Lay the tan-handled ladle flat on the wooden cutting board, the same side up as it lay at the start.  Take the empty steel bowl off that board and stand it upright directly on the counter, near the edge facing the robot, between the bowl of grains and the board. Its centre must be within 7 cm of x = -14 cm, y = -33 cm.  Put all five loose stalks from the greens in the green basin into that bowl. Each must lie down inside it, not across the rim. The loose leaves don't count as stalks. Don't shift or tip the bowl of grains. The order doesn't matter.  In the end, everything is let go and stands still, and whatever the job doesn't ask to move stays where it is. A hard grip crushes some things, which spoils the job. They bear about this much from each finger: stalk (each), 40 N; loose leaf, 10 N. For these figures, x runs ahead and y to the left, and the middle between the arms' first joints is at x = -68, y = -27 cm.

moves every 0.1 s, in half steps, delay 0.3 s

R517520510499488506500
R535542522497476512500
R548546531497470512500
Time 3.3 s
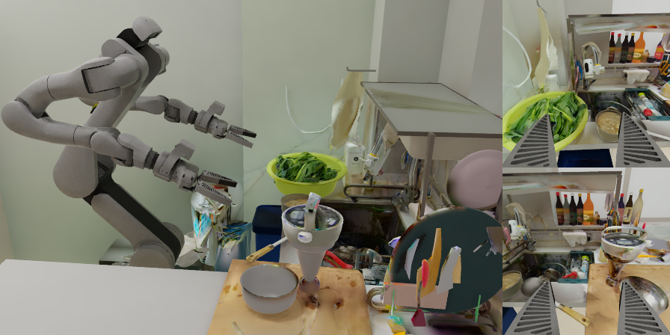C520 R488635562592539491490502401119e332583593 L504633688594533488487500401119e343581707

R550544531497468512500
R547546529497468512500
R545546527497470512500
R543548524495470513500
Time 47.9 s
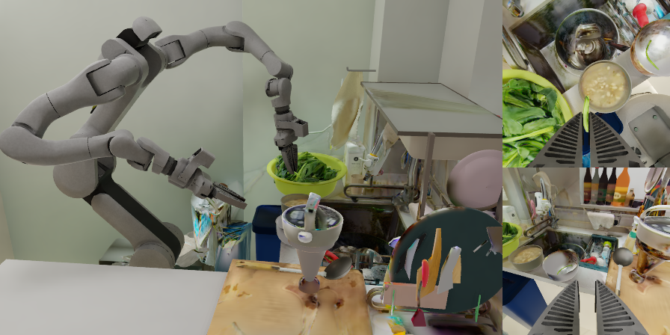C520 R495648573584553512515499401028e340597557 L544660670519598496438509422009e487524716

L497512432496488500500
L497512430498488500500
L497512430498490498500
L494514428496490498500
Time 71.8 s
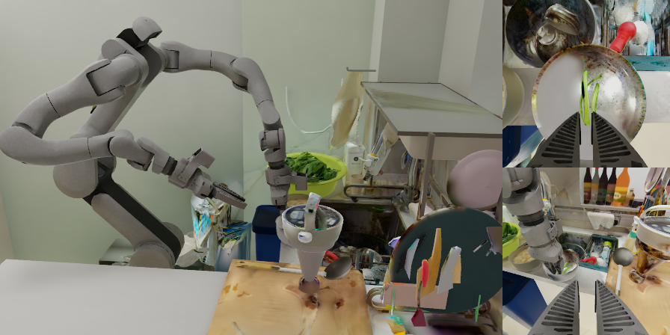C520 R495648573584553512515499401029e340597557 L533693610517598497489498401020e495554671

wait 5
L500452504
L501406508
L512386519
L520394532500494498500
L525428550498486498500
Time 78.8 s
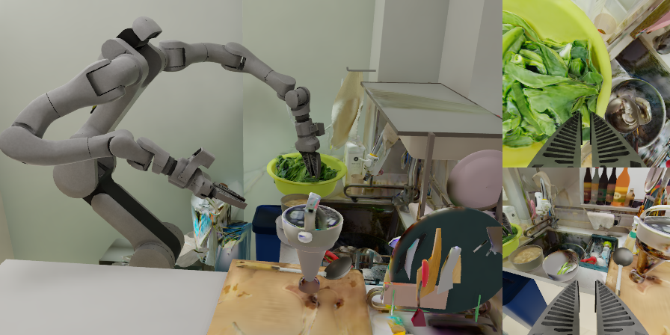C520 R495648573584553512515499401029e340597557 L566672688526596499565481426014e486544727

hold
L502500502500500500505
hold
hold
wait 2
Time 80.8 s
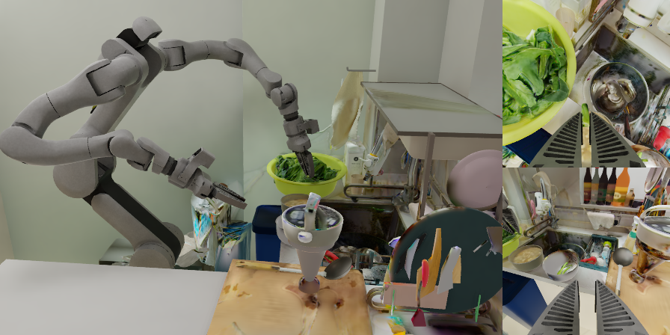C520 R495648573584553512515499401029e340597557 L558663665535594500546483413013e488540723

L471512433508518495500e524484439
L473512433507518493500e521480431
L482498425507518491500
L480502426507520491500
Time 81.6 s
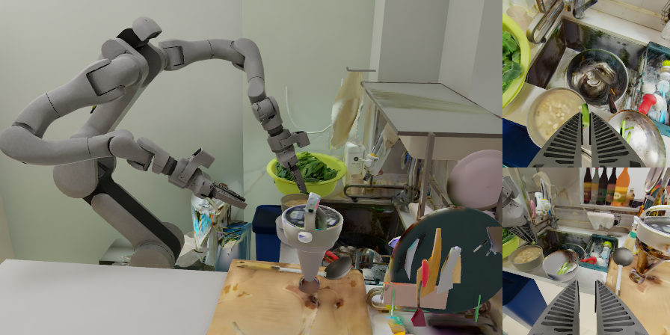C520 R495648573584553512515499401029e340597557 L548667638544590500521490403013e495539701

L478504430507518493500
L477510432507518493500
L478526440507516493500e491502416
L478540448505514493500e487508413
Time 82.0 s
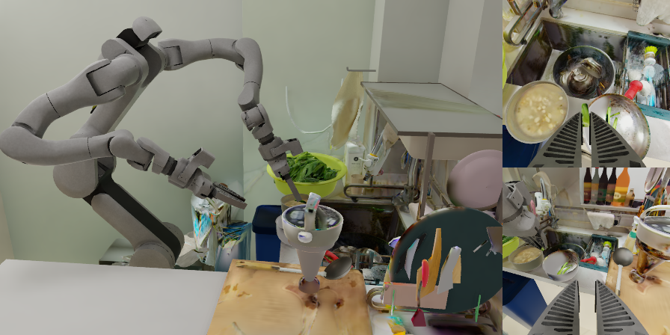C520 R495648573584553512515499401029e340597557 L543669625548588499509494401013e497539686

L492542465504508496500
L499546486
L496548500
L496528500
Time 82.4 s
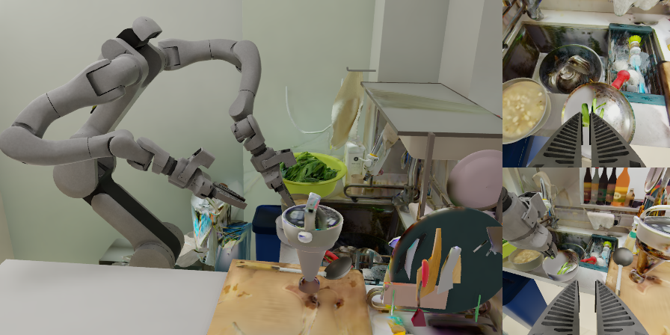C520 R495648573584553512515499401029e340597557 L539675614551586497498498400013e495541673

L500520500e494504481
L502522502e494504479
L504518500
L504516500
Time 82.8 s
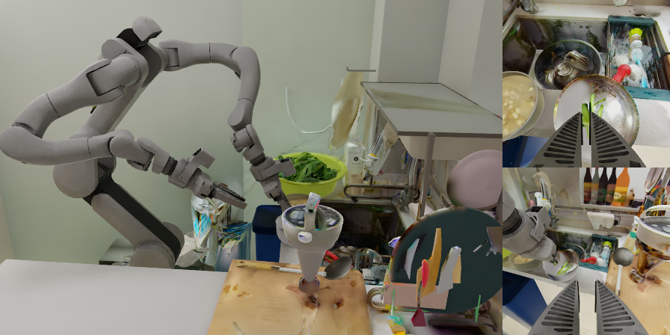C520 R495648573584553512515499401029e340597557 L538682613551586498498499400013e495546668

L500516502
L500512504
L500512504
L502510502
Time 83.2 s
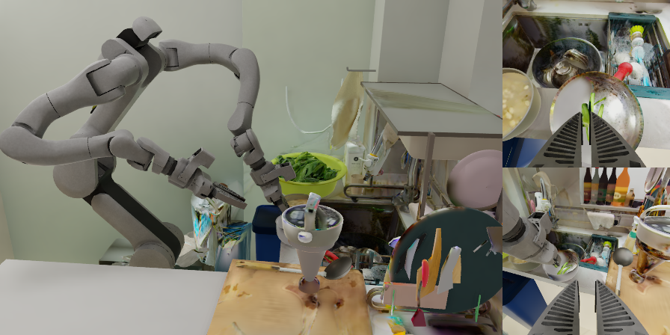C520 R495648573584553512515499401029e340597557 L539686613551586498497499400013e494547666

L502510500
L502508502
L502506502500500500514
L502502502500500498514
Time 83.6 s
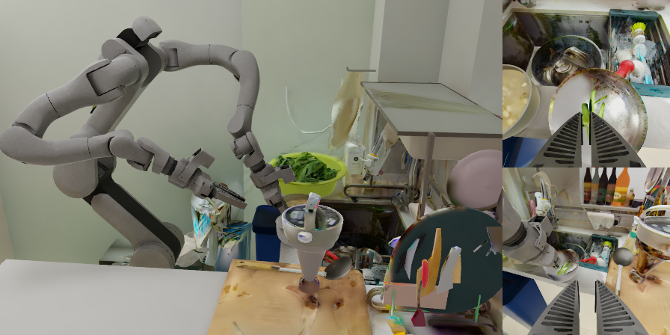C520 R495648573584553512515499401029e340597557 L539688613551586498498499400013e494549665

L502500502500500498510
hold
hold
hold
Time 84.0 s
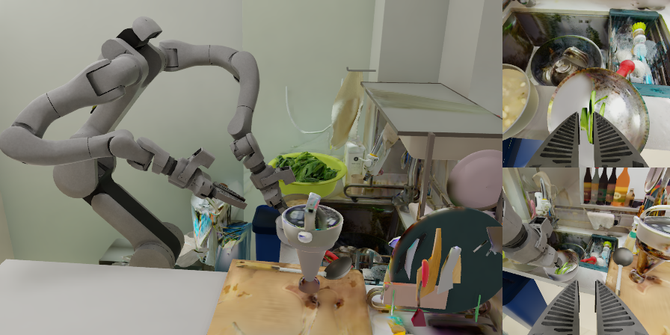C520 R495648573584553512515499401029e340597557 L539689613552586498498499400025e494550665

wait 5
L501454506
L501406510
L515396529500496500500
L519410546500494502500
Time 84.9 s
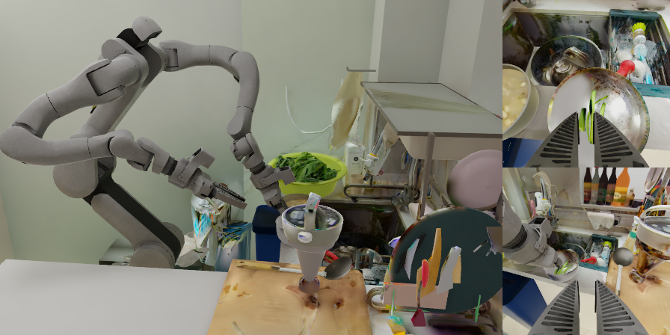C520 R495648573584553512515499401029e340597557 L538688613552586497497499400026e494548666

L520440560500492502500
L523462566498490502500
L522478570498490504500
L521478568498490504500
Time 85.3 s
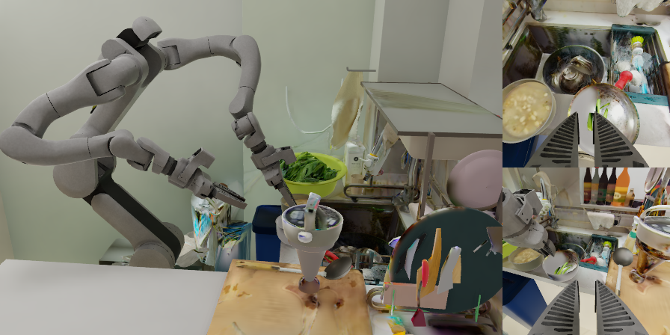C520 R495648573584553512515499401029e340597557 L540671619551586498499498400026e495535674

L519478568500490504500
L519478568500490504500
L519480568498490504500
L519480568498490504500
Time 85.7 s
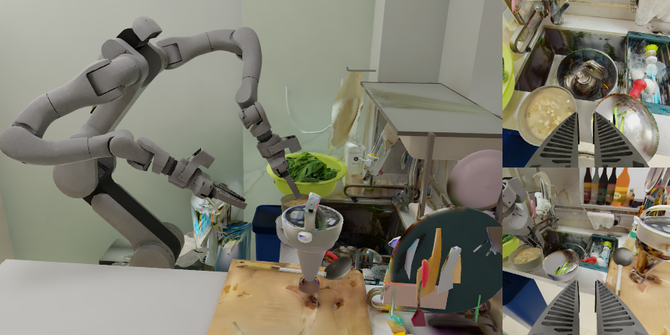C520 R495648573584553512515499401029e340597557 L544666632549587501506498400026e495529685

L519478566498490504500
L519478566498490504500
L519478566498490504500e486488560
L519478566498490504500e484492558
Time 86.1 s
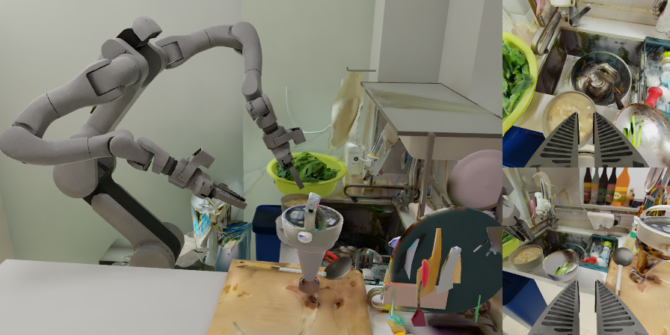C520 R495648573584553512515499401029e340597557 L547663646547588504512498401026e493525695

L521478568498490504500
L524476570500490504500
L523476568498490504500
L521478566498488504500
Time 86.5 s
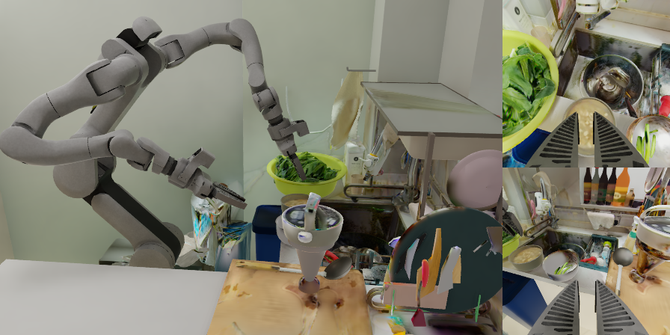C520 R495648573584553512515499401029e340597557 L551659659543590506519498402026e490522706

L521478566498488502500
L521478568498490502500
L523478568498490504500
L523478566498490504500
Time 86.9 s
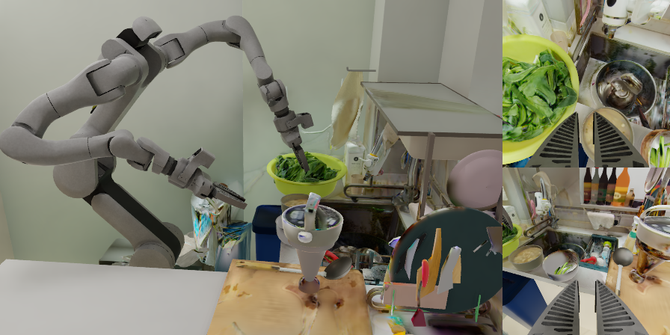C520 R495648573584553512515499401029e340597557 L554655673540591509526498403026e486519714

L521482566498490504500e482504536
L519484568498490504500e484506534
L520492572500488502500
L520494572500488500500
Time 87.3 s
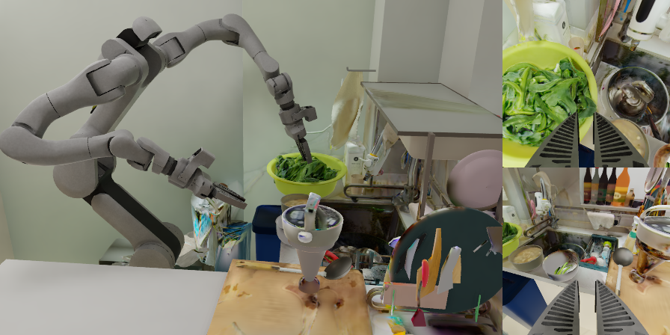C520 R495648573584553512515499401029e340597557 L558652686537592511532498405026e483518720

L522496570500488500500
L521498568500488500500
L521502568498488500500
L519506568498488500500
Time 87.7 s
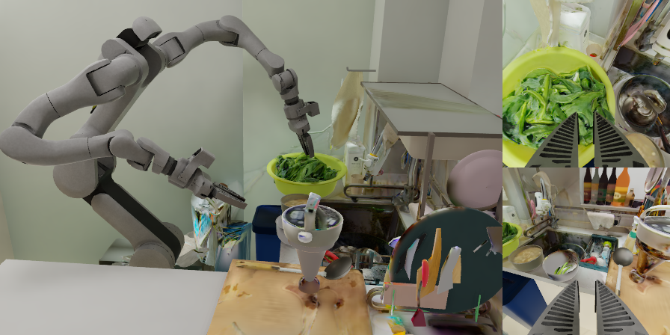C520 R495648573584553512515499401029e340597557 L562651700535593514539499408026e480519725

L517508565500488500500
L512506555500490500500
L509506543500492500500e497516512
L505504526e499514510
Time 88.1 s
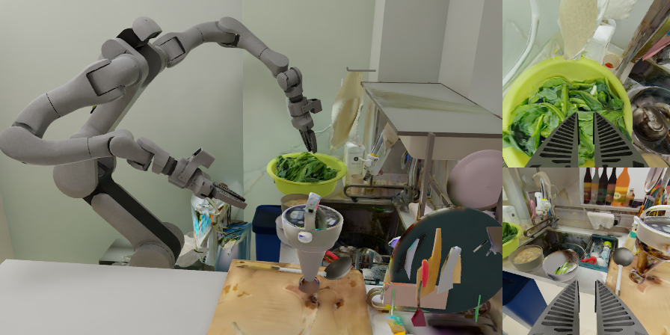C520 R495648573584553512515499401029e340597557 L566651714534593516547498412026e479521728

L500506522
L505504524500496502500
L506502521
L503502514
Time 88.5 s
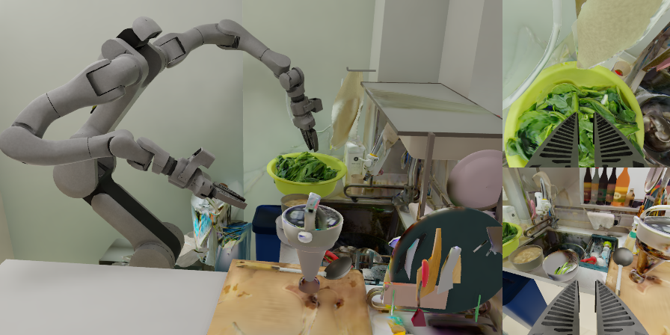C520 R495648573584553512515499401029e340597557 L568652721534592518551498414026e479523730

L503502510498498500500
L503502512
L501502510500496500500
L501502510
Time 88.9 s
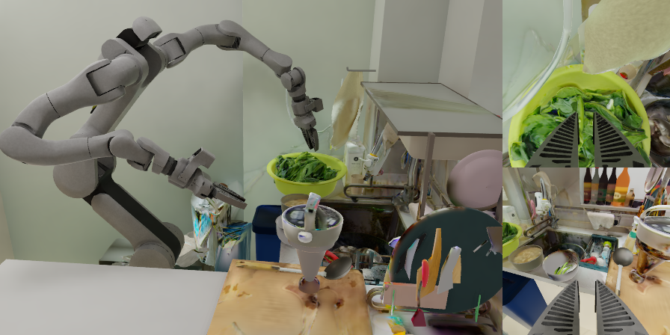C520 R495648573584553512515499401029e340597557 L569652725533592519552499415026e479524730

L501502510
L501502508
hold
hold
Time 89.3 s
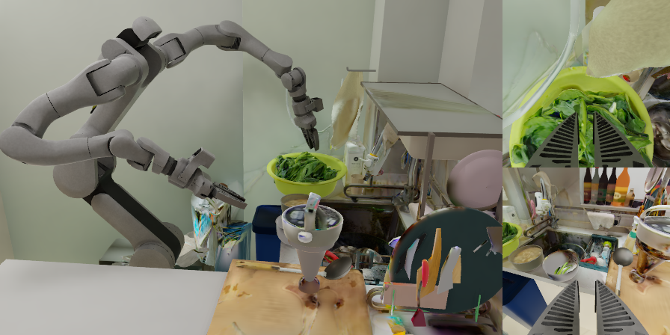C520 R495648573584553512515499401029e340597557 L570653727533592520554499416026e479524730

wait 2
L504518504
L509534507498498500500
L505526506
L504522504
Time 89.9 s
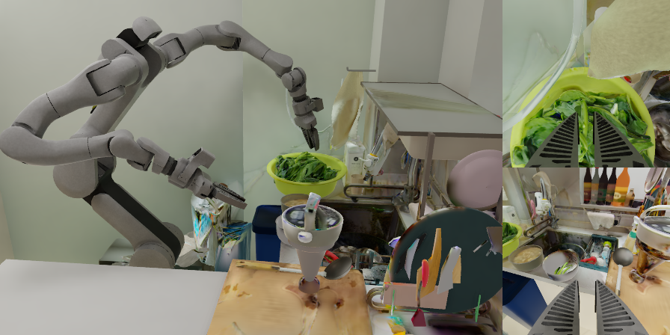C520 R495648573584553512515499401029e340597557 L570653728533592519554499416026e479525730

L508522501
L506524501
L504516500e504520504
L504512500e503520506
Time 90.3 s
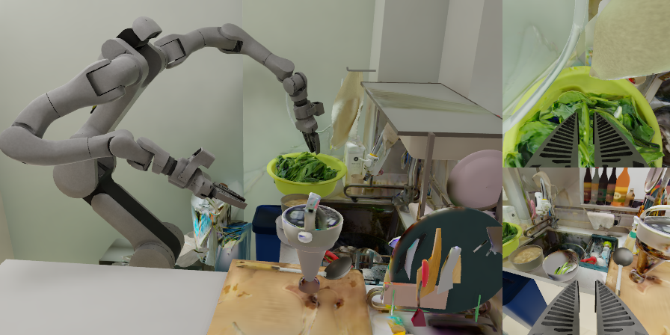C520 R495648573584553512515499401029e340597557 L571659729533593519555498416026e481528728

L497518508
L499514506
L504508502
L506508501
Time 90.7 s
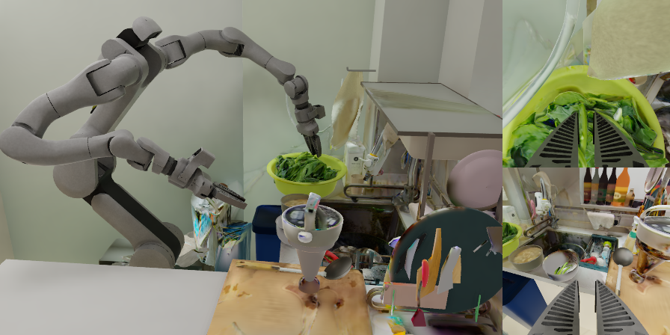C520 R495648573584553512515499401029e340597557 L572662729533593519554498416026e482531728

L506508501
L504508500
L502504500
hold
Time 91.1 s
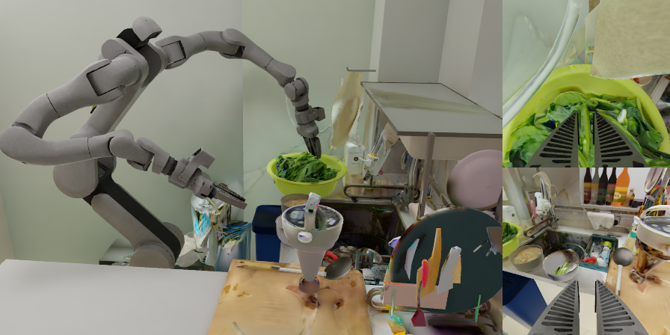C520 R495648573584553512515499401029e340597557 L573664730533593519555498416026e483532728

L500500498500500500494
L500500498500500500494
L500500498500500500488
L500500498500500500489
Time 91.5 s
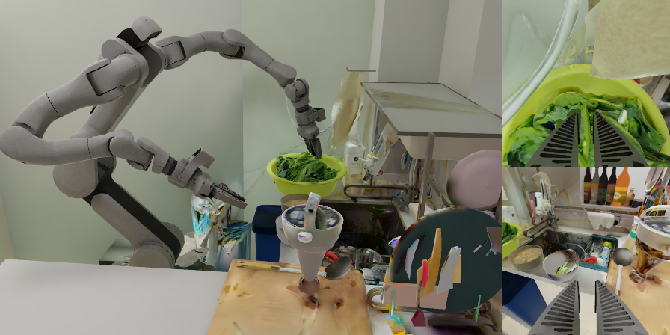C520 R495648573584553512515499401029e340597557 L573665730533593519555498416025e484533727

L502500498500500500494
L500500498500500500495
L500498500500500500495e499506506
L500498500500500500495
